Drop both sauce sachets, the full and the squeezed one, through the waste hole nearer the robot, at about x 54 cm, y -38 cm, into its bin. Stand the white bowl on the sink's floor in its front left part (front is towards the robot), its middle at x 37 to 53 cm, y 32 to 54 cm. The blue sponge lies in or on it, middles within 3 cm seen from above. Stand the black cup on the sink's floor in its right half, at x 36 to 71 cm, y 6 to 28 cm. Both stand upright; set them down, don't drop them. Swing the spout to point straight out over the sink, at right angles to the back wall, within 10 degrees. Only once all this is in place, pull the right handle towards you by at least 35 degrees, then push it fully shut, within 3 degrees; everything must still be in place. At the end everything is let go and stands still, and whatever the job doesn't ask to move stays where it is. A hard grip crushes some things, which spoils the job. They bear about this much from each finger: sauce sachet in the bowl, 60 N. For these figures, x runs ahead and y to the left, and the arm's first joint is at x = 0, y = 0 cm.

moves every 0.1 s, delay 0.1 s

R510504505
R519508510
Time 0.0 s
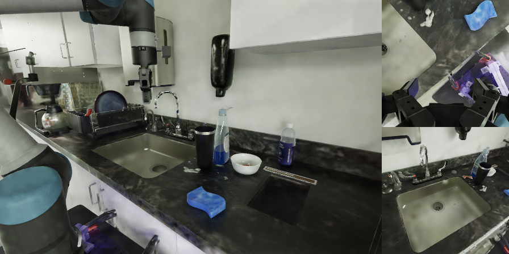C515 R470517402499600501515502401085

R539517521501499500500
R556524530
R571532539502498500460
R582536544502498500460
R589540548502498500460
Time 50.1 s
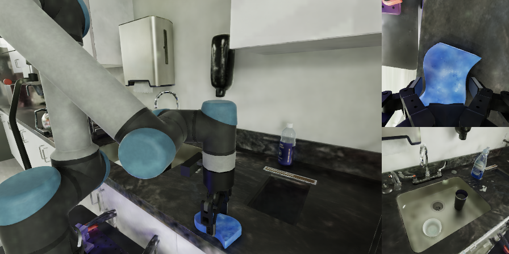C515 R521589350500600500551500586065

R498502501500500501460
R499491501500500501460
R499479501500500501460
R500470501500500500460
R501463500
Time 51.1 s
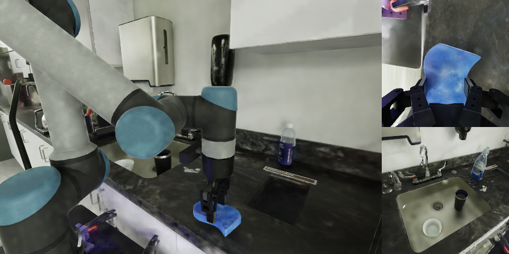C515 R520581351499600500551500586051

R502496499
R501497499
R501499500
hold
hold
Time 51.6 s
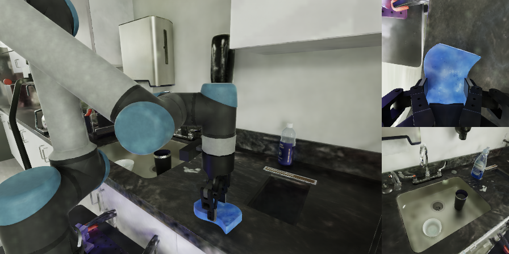C515 R520579350500600500551500586051

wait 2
R497493504500501500490
R494484508500502500490
R480479525500507500490
R467475541500511500490
R452479560500516500490
R441485574500520500490
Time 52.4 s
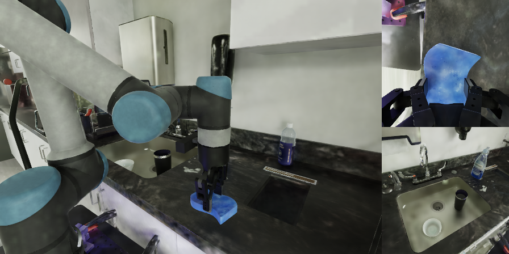C515 R517575355500600500555500583051

R433492583500522501490
R429497588500523501490
R427501590500523501490
R426503591500523501490
R426505591500523500490
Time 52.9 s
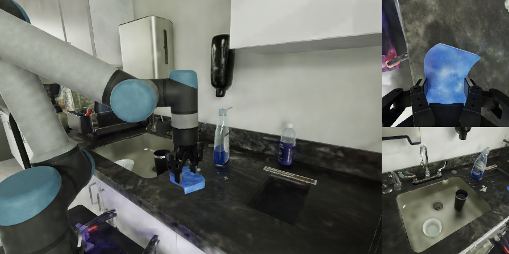C515 R501572378500600500571500571051

R426506591500523500490
R426507591500523500490
R426508592500522500490
R427509592500522501490
R427510593500522500490
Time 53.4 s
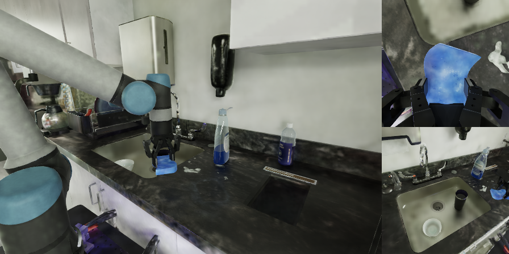C515 R477573408500600500587500550051

R428511592500522500490
R427513592500522500490
R427515592500523500490
R427517591500523500490
R426520590500524500490
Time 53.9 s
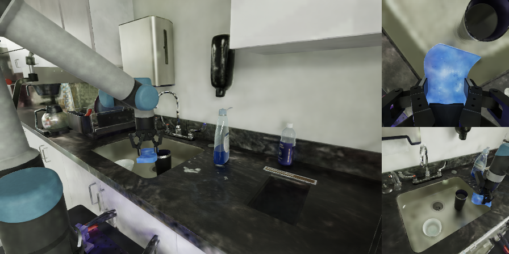C515 R457577436500600500596500528051

R425523589500525500490
R424526587500526500490
R424529586500526500490
R423534583500527500490
R423538582500528500490
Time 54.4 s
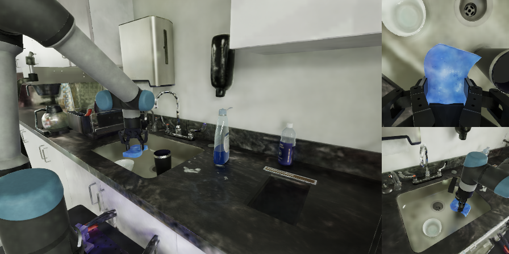C515 R435583463500600500600500502051

R425544578500528500490
R426550575500527500490
R438553561500523500490
R449556549500519500490
R466552532499513500490
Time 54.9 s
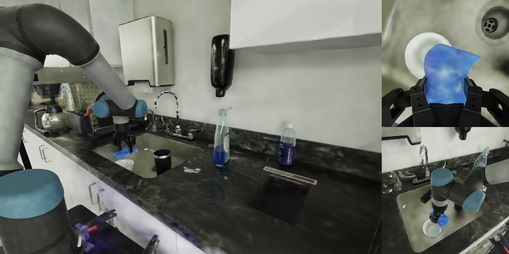C515 R414596486500600501597500475051

R479548519499508500490
R488539510499504500490
R494531504
R497522502500501500533
R498515501500500500533
